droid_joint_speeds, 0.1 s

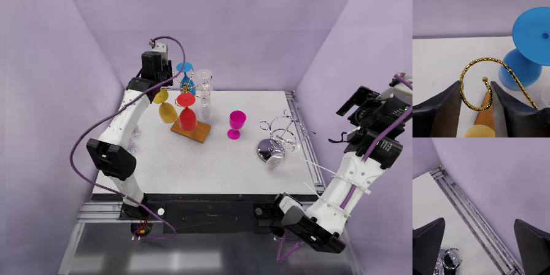R joints -39 62 88 -41 -2 0, 251 -500 419, 77 -58 -26, -60 -80 -1, 85. L joints -16 106 111 -30 -14 -5, 525 196 333, 92 -2 -39, -3 -100 -1, 35. Camera -110 11 858, 51 0 -86, 0 -100 0

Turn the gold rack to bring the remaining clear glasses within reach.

[0.00, 0.00, 0.00, 0.00, 0.00, 0.00, 0.06, 0.09, 0.21, 0.30, -0.11, 0.58, 0.24, 0.74]
